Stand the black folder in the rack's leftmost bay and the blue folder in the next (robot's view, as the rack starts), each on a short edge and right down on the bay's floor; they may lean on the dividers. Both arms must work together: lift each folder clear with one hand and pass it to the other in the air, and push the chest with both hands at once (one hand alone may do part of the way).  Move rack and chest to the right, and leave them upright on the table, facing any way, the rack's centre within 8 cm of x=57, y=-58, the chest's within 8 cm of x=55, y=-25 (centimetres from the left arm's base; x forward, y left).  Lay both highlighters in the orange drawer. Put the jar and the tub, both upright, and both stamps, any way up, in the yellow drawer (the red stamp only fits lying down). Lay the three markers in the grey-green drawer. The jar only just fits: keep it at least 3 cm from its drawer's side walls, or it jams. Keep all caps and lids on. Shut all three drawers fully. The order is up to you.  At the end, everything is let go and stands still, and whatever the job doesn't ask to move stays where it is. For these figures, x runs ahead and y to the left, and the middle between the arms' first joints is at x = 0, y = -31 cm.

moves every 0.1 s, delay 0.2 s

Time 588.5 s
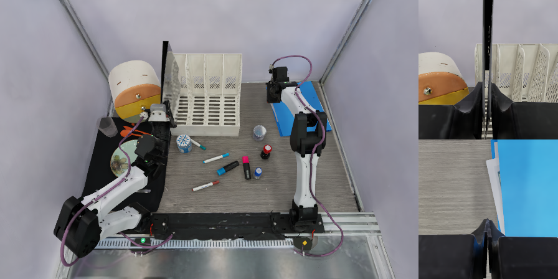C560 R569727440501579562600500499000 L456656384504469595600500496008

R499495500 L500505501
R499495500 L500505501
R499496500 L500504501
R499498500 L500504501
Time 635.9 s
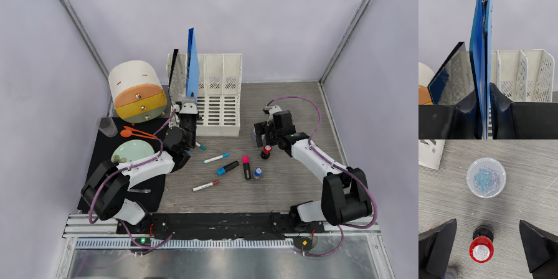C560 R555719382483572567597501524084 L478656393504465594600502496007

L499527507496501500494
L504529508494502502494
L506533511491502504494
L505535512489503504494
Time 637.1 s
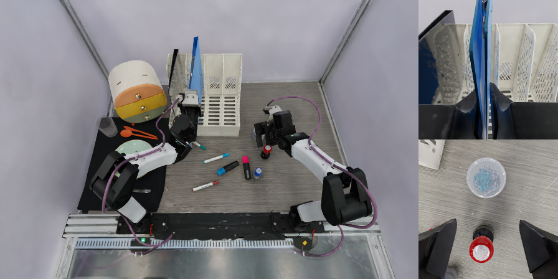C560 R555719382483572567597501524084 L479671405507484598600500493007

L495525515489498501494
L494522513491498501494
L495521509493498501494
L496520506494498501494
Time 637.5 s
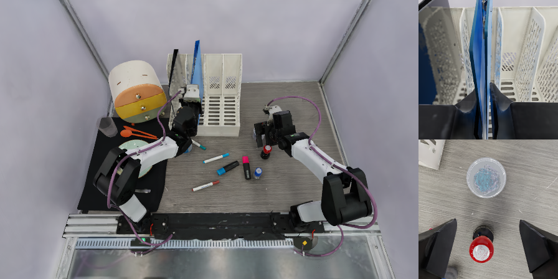C560 R555719382483572567597501524084 L479677411507495600600500493007

L497516503496498501494
L497511502497498501494
L496506501498498501494
L495503501
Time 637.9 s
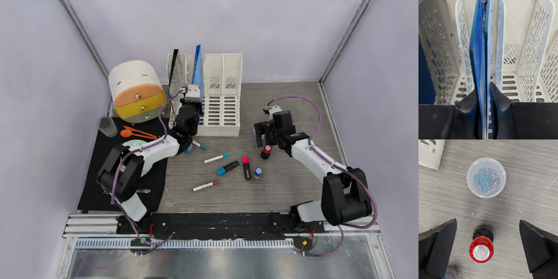C560 R555719382483572567597501524084 L479682412507500600600501493007

L495502501
L495502501
L495502501499497500494
L495502501499497500494
L495502500
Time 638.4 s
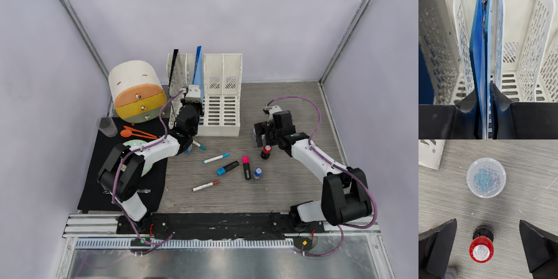C560 R555719382483572567597501524084 L479683413507500600600502493007

L496502500
L496502500
L497502500
L498502500
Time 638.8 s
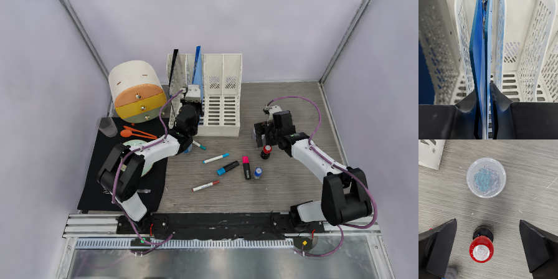C560 R555719382483572567597501524084 L479683413506501600600501494007

hold
hold
hold
hold
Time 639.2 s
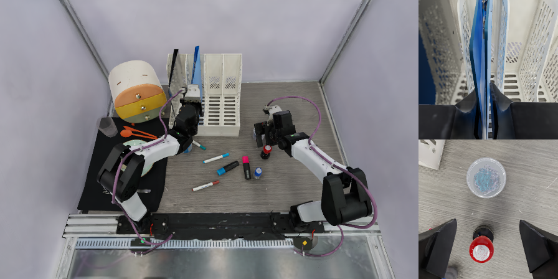C560 R555719382483572567597501524084 L478683413505501600600501495007

L500501499500500501540
L500501499500500501540
L500501499500500501537
L501502499499501501506
L501503499
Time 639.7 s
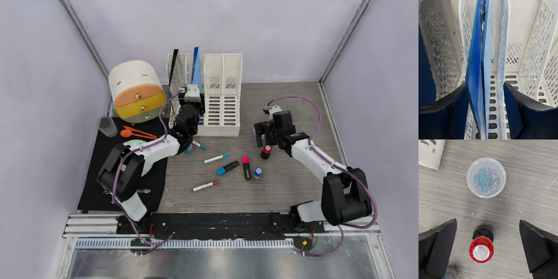C560 R555719382483572567597501524084 L478682413504500600600501496045

L501503499
L501503499
L500503499
L500503499
L500503499
L500503499
L500503499
L500502499
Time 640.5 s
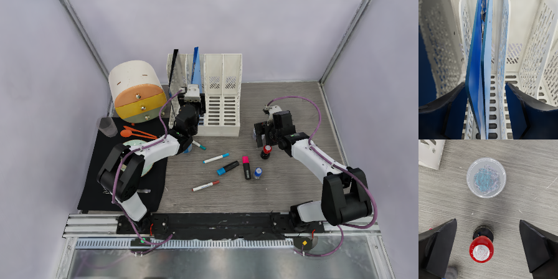C560 R555719382483572567597501524084 L478682413504500600600501496048

hold
L496506482498498502500
L491511464496495504500
R493500517505500501500 L493515445493497503500
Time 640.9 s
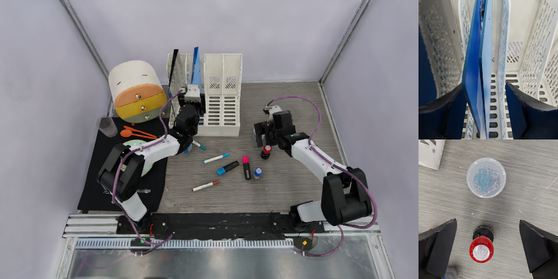C560 R555719382483572567597501524084 L478683413504501600600501496048

R486500535509500502500 L499512434493501501500
R483512545508500502500 L493503434492505500510
R483522547506500501500 L483500436490507501510
R488526538503500500500 L470488443489506501518
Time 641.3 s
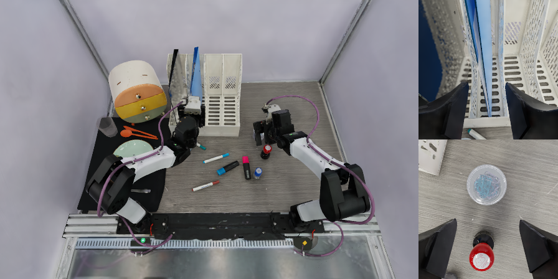C560 R554720386482571568597501525084 L478686397507507600600506493050

R491526530502500500500 L465479447490507501512
R494521519501500500500 L470484457491505501509
R496517512500501499500 L476496467492504502500
R498510507 L487509483492502503500
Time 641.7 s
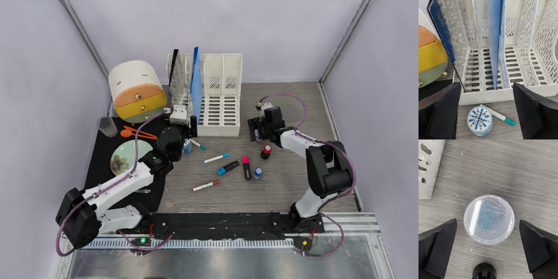C560 R551730395482572567597501525084 L469675380513509599599503486069

R498503505 L495515494493501503500
R498499505 L500513499495500501500
R498498504 L502509500497500499500
R498498504 L502506501
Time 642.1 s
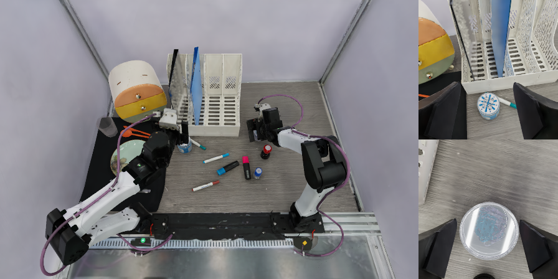C560 R550734397482573566597501525084 L464673373516514598598505483069

R499499503 L502505501
R499499503 L501505501
R500500502 L501505501
L501504501
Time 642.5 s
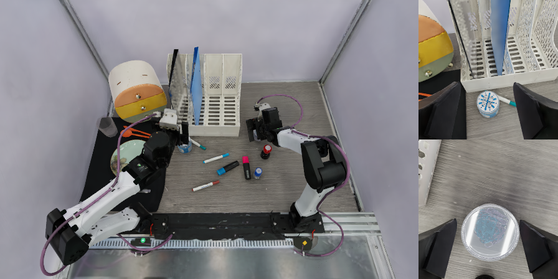C560 R550734397482572567597500525084 L464674373516515598598505483069

L500503501
L499502500
hold
hold
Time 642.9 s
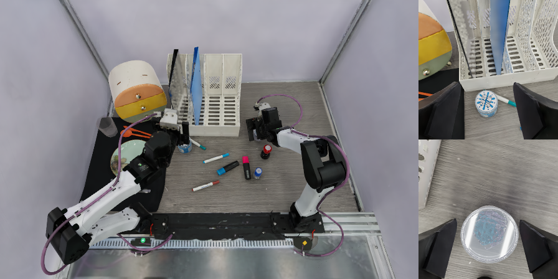C560 R550734398483572567597500525084 L464675373516516597599503483069

R500500500500500501460
R500501499499499501460
R500501499500499500460
R500501499499499500460
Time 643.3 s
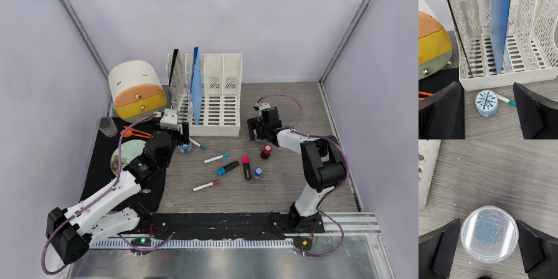C560 R550734398483572568597500524066 L464675373516516597599504483069

R500501499499499500460
R500501499499499500460
R502491496497498500490
R505481492495498499490
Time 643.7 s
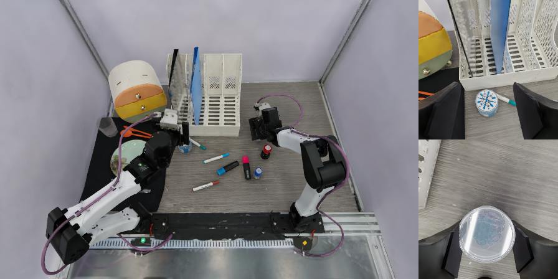C560 R550734398483572568597500524057 L464676373516516597599504483069

R508472492497498499490
R510465492501498500490
R533467490503505500490
R555473490504512500490
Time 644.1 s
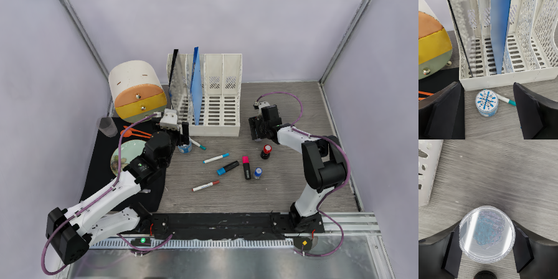C560 R550731397482575564597501526057 L464675373516516597599504483069

R576487473500520499490
R586504453495524499490
R572505440498522499490
R557497439504518500490
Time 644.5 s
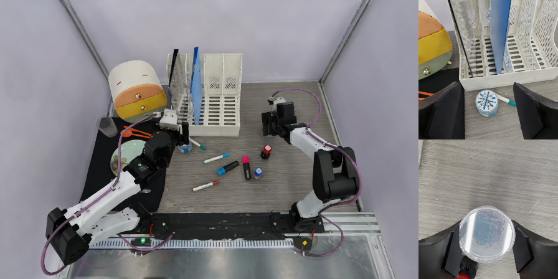C560 R565723395490571569599501513057 L464675373516516597599504484069

R535500448506512499490
R523507458505509500490
R512523473501505500490
R507535481498503500490
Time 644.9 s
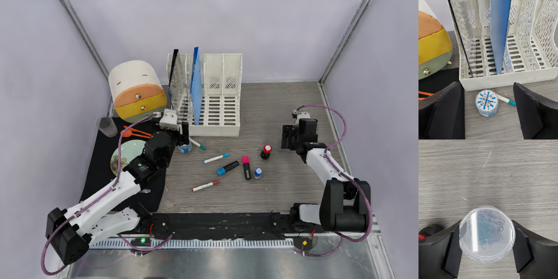C560 R582723377503570572600501496057 L464675373516516597599504484069

R504530488498502500490
R503521493498502500490
R504510497
R504505498
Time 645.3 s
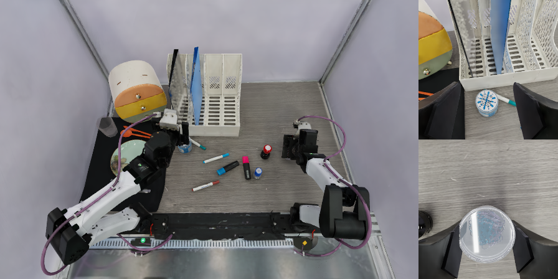C560 R583731371504572569600501494057 L464675373516516597599504484069

R504504497
R504505496
R504505496
R504505496
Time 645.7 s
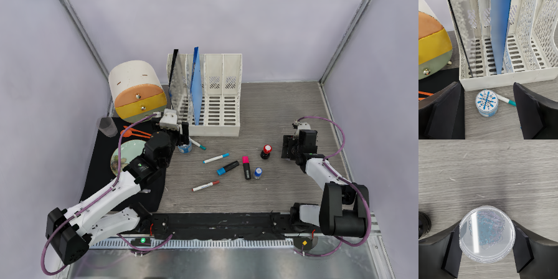C560 R583732371504572569600501494057 L464675373516516597599504484069

R503505496
R503503497
R502501498
R502499500
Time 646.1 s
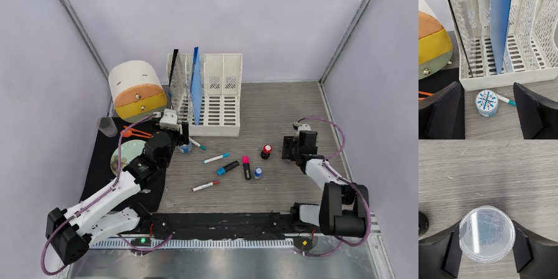C560 R583733370504572569600501493057 L464675373516516597599504484069

hold
hold
hold
R500499500501500500528 L495502503500507502495
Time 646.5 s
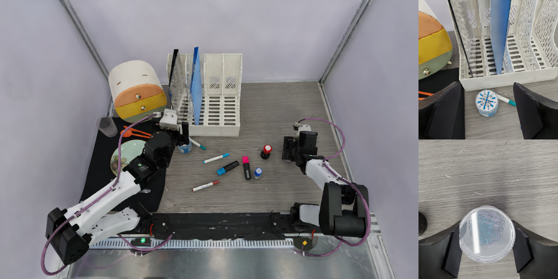C560 R584733370505572569600501492057 L464675373516516597599504484069

R500499500501500500528 L490505505500514503495
R499495491498500500526 L469507516500513503488
R498491482495500500500 L457505522501512502491
R497486474494500500500 L447501527502510502484
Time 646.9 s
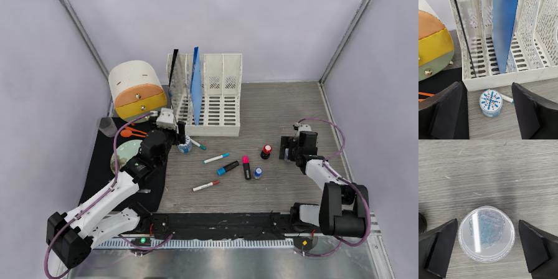C560 R584733370505572569600501492083 L459677375518517597598504481064

R496483469494500500500 L444497527503510503490
R497482468494502501500 L444501525501511503484
R498482467494503501500 L444506525500512504490
R499483469493505501500 L444509524498512503484
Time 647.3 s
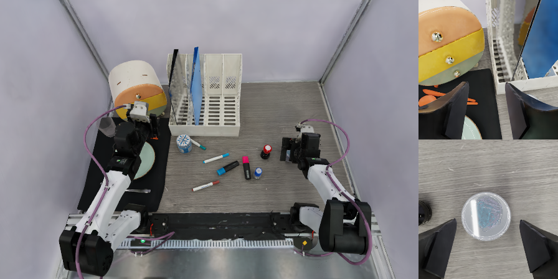C560 R584727365506571570600500491084 L435679384515518597599504484047

R500483471492506500500 L443507525498512502490
R493474489497505500495 L443506525498511501484
R485465504501504500495 L442508524497510501490
R464456529506501501486 L439506526499508502485
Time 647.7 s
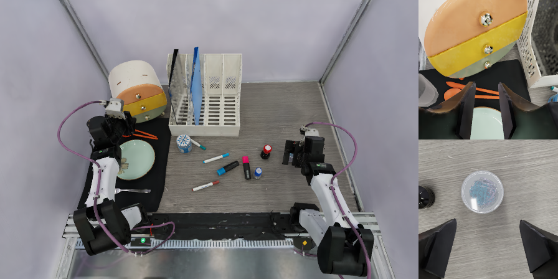C560 R584721358510572569599500485084 L411688391515527595599501484029

R449451547508499502490 L434503529500506503490
R438462555506499502484 L437505540501503504488
R436475556503500501491 L440509551501501504494
R438489552501501500485 L457521559499501502495
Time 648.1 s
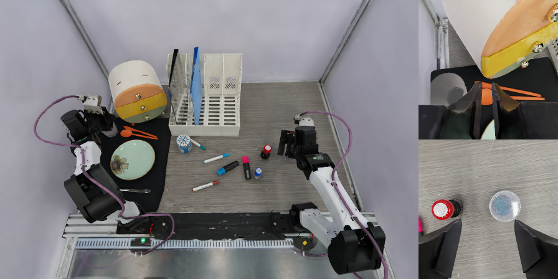C560 R573708367507567574599502489069 L387693399515530594599500484011

R439492549501502499491 L468529564498501500500
R438494550501500498490 L486535564497502500496
R436498549500498498495 L501538566497504500500
R436498557503497500500 L509531555498504501500
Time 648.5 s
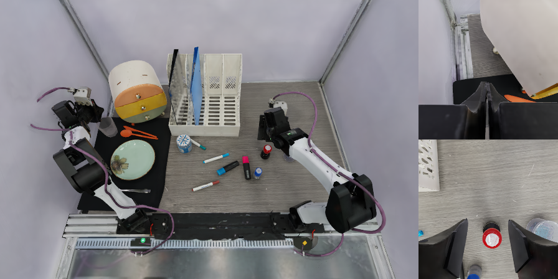C560 R553707383505569573600501492054 L371703416514534593599498486000

R437495564507496502500 L508523544499504501500
R455511553505497501500 L502509526
R471529538503497499500 L498497516
R486537523501499498500 L498493509
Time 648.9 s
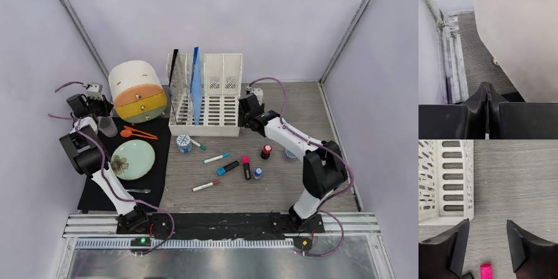C560 R534709401502568574600502496050 L374716431519538590598497480000

R491536520 L499493507
R494532513500499498500 L499494507
R496531506498499497500 L499494507
R498523501497499496500 L499495506
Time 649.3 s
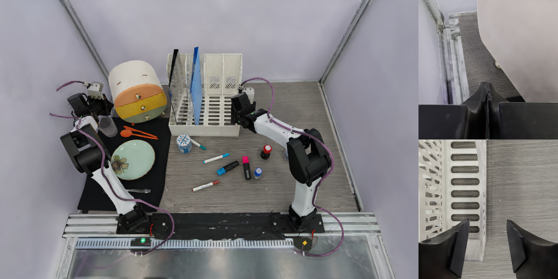C560 R529718409501566575600503496050 L374716432519538591598497480000

R499516499497499496500 L501499504
R500511498498499496500 L502503502
R500508499498499497500 L503504501
R500508498498499497500 L502502500
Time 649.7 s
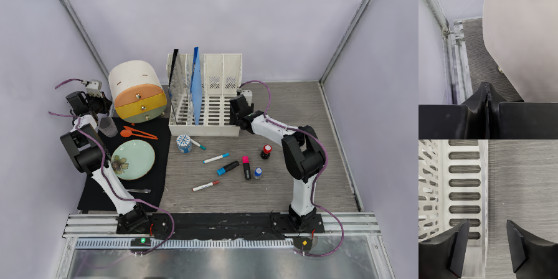C560 R528723410501567574600502496050 L373714433518536591598499481000

R500508498498499497500
R500508498498499497500
R500506498498499497500
R500503499
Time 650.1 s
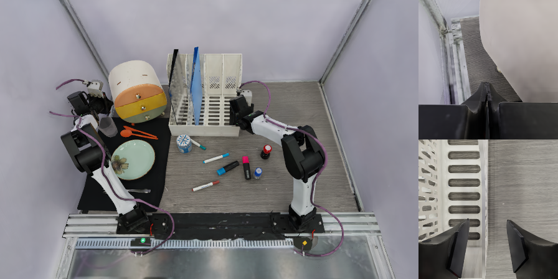C560 R528724410502567574600502496050 L373715434519537591598498480000

hold
hold
R500498500
R500498500
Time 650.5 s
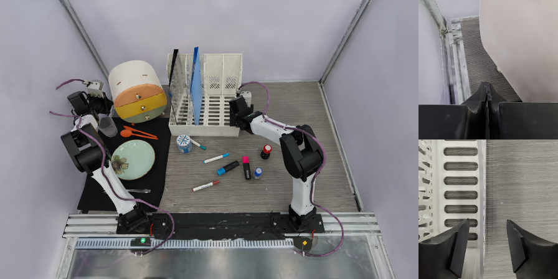C560 R529725410503568573600500496050 L373715434519537591598498480000

R500498500
hold
hold
hold
R499499501
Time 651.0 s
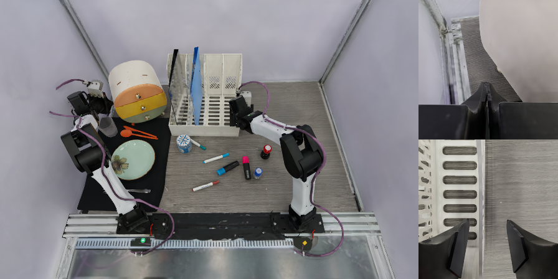C560 R529725410503569573600499496050 L373715434519537591598498480000

hold
R499499501501500501460
R499499501501500501460
R499499501501500501460
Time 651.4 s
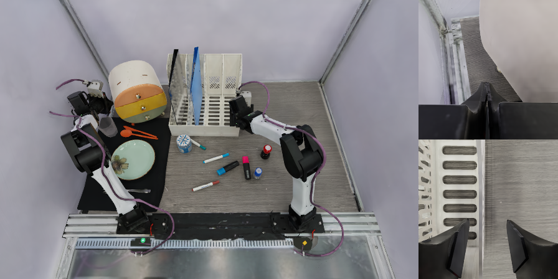C560 R529725410503569573600499496045 L373715434519537591598498480000

R499499500501500500488
R500499500501500500494
hold
hold
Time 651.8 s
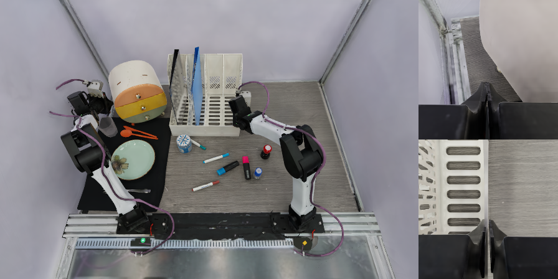C560 R528725410503568573600500496003 L373715434519537591598498480000

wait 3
R509497513502494500497
R517495525503489500497
R532497532502487500497
R545499535501488499497
R553499533500491499497
R557500533500493499497
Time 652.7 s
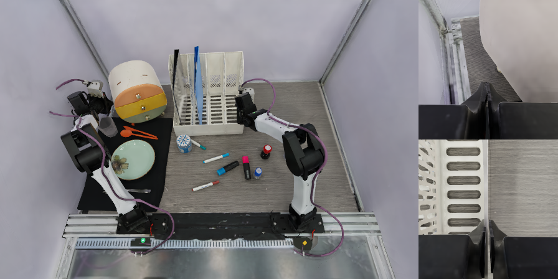C560 R534725415497568573600500504003 L373715434519537591598498480000

R562501530499495499497
R565502527499497500497
R569503520498498500497
R571505515497499500497
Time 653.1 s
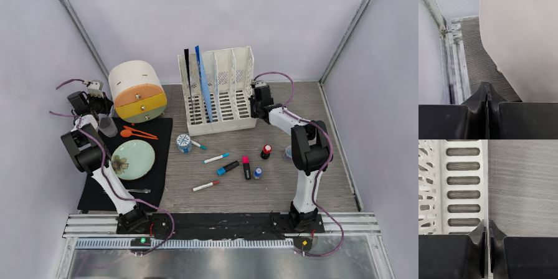C560 R548725423490568573599500513003 L373715434519537591598498480000

R573506509496500500497
R572506505495500501497
R571507502495500501497
R571507501496500501497
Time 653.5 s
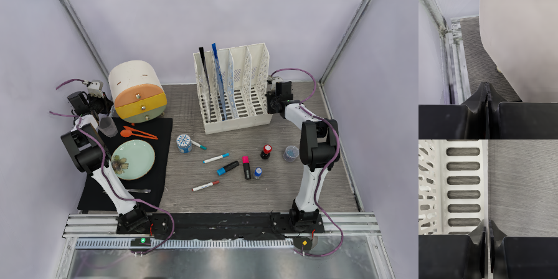C560 R567725428488568572599500517003 L373715434519537591598498480000

R570506500496500502497
R570507500496500502497
R570506500496500502497
R569506499496500503497
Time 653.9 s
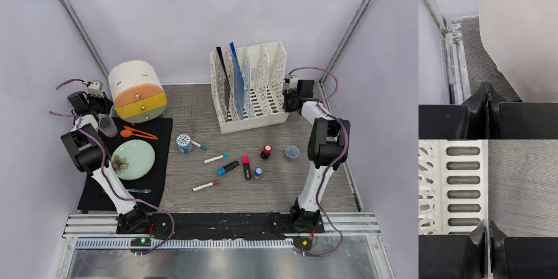C560 R586725429486568572598500519003 L373715434519537591598498480000

R570506498496501503497
R571505498497502503497
R565502501499504503497
R560498505501507502497
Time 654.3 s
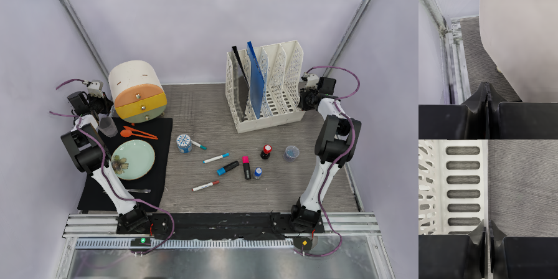C560 R606725431485569571598500520003 L373715434519537591598498480000

R541498503500507502497
R525498502500506502497
R515499500500505502497
R512498500500504502497
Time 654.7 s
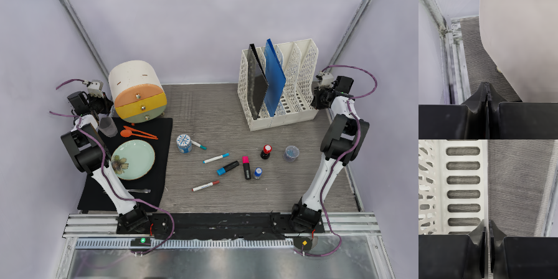C560 R620725432486568572598500518003 L373715434519537591598498480000

R513499500500504502497
R512498500500504502497
R512498499500504502497
R511498499500504502497
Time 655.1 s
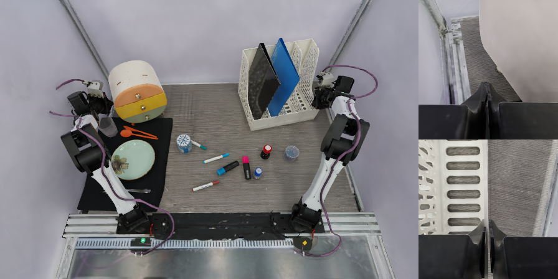C560 R620725433486568572598500518003 L373715434519537591598498480000

R509499499500504502497
R505499499500503502497
R501499500500502502497
R497499501
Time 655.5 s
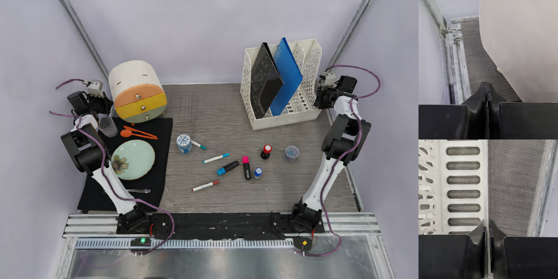C560 R623725432488568572599500516003 L373715434519537591598498480000

R496499501
R496499501
R496499501
R496499501
R497499501
R497499501
R497499501
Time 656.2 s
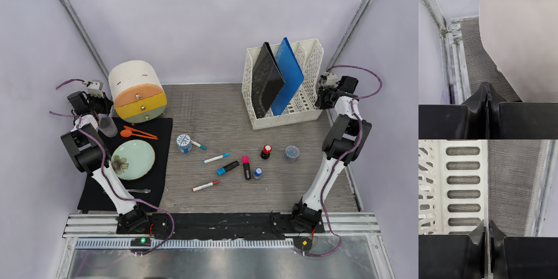C560 R624725432488568572599501515004 L373715434519537591598498480000

R497499501
R497499501500500501527 L512502506499501499500
R497499501500500501527 L524504513498502499500
R498484489499498500523 L534504517498505499500
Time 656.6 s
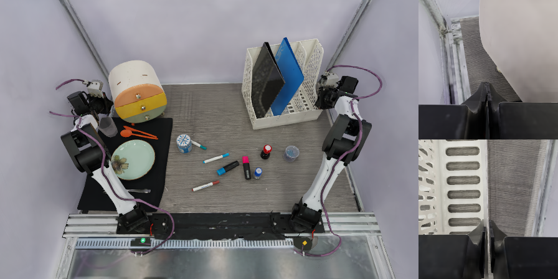C560 R624725432489568572599502513005 L373715434519537591598498480000

R498471476496494499500 L541504520499507499500
R494456473498495500500 L538502520499507499500
R487439476501495500500 L543501521500509499500
R481425478508496496500 L548500524501511498500
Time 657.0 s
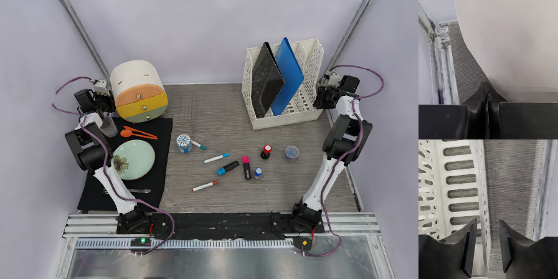C560 R625724430490570571599506508030 L380715436521538590597499477000

R475422478512497493500 L552500525501512498500
R458434467511496495493 L548502521501512498500
R444451456508495497493 L542506517500510498500
R433463454507494498491 L530511512499508497500
